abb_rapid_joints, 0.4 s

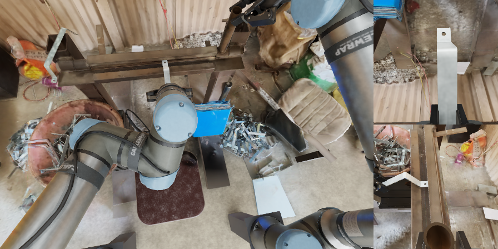R joints -79 -102 -64 -83 125 -71, 626 -188 943, 19 64 -74, 98 -9 18, 31. L joints -116 -93 -105 -35 105 160, 537 2 754, 62 0 -78, 1 100 1, 18. Camera 228 23 1286, 33 -11 -94, -16 -99 6
T_ROB_R: MoveAbsJ [-79.1,-102.1,-63.8,-83.1,125.3,-71.4], vmax, fine, tool0;
T_ROB_R: g_MoveTo 31.2;
T_ROB_L: MoveAbsJ [-115.6,-92.7,-105.5,-34.8,105.2,160.3], vmax, fine, tool0;
T_ROB_L: g_MoveTo 18.2;

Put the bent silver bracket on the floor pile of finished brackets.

T_ROB_R: MoveAbsJ [-79.4,-103.9,-60.6,-86.3,125.4,-71.7], vmax, fine, tool0;
T_ROB_R: g_MoveTo 31.5;
T_ROB_L: MoveAbsJ [-115.5,-92.3,-104.4,-37.5,104.6,160.0], vmax, fine, tool0;
T_ROB_L: g_MoveTo 0.3;
